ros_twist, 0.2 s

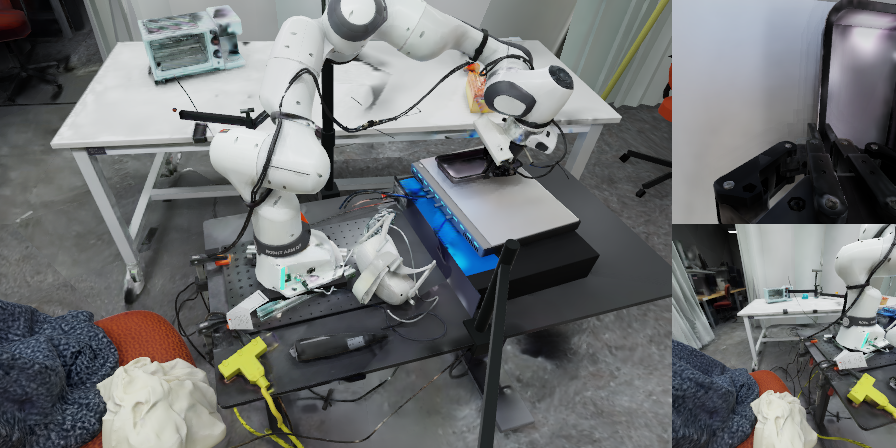R 605 95 139, -12 30 -95, -5 95 30, 9. Camera -73 -768 888, 20 71 -68, 96 -27 0

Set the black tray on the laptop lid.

twist: {linear: {x: 0.002, y: 0.001, z: 0.001}, angular: {x: 0.01, y: -0.01, z: 0.02}}
gripper: {position: 0.000}
